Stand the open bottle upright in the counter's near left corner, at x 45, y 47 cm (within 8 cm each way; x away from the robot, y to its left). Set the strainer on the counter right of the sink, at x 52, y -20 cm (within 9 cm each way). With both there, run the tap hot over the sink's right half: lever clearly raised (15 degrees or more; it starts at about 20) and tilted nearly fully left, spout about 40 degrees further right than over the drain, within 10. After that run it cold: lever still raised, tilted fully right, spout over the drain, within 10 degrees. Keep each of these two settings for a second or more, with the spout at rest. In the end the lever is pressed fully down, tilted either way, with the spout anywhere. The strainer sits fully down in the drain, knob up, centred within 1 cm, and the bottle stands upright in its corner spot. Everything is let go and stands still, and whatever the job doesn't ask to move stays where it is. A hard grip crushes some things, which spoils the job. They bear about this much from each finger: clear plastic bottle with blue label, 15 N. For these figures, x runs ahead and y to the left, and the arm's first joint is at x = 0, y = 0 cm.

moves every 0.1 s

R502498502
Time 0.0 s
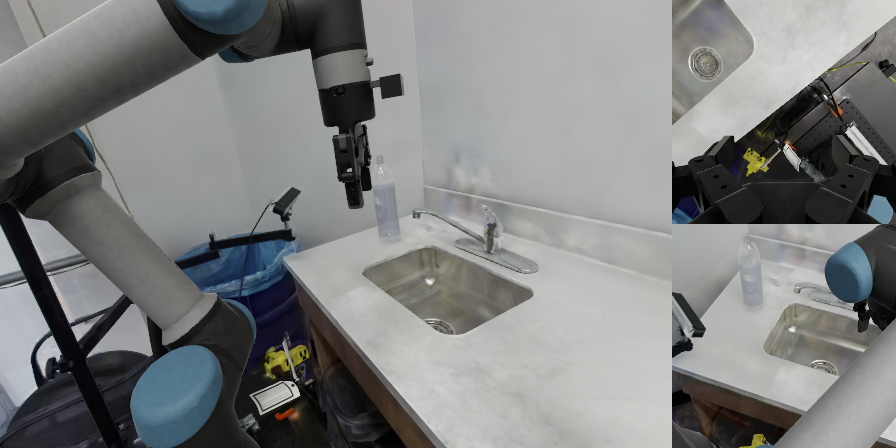C520 R502537371501600500478500402085

R508493507500498500500
R518486515500495500500
R527479524500492499500
R535475534499491499500
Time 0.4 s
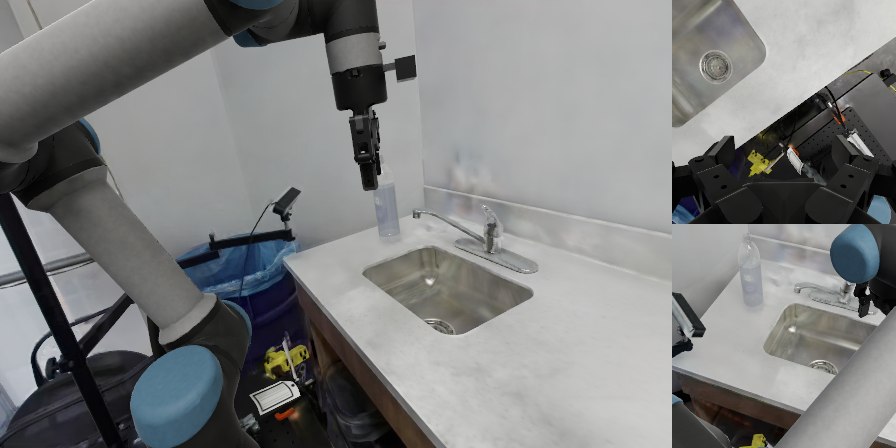C520 R510532377502600500485500401085

R541473545499489499500
R545473558499487499500
R547476570500485499500
R545480583500485498500
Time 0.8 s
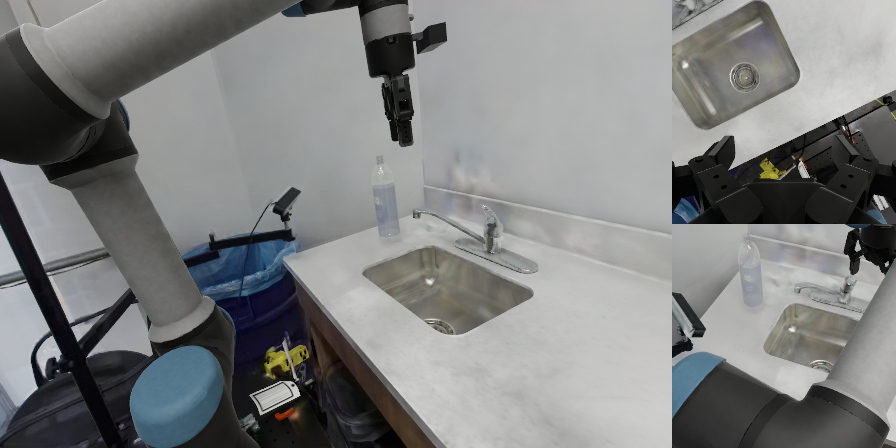C520 R526522399504600500501500400085

R541487594500484498500
R534493604500484498500
R525501612500483499500
R514508616500484499500
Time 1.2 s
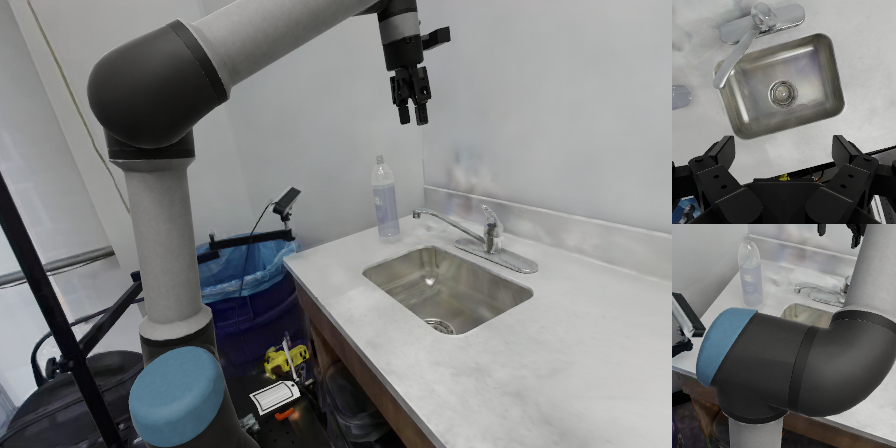C520 R538519437507600502521500402085

R502516617500484499500
R492521613500485498500
R482526606500486499500
R476528596500488499500
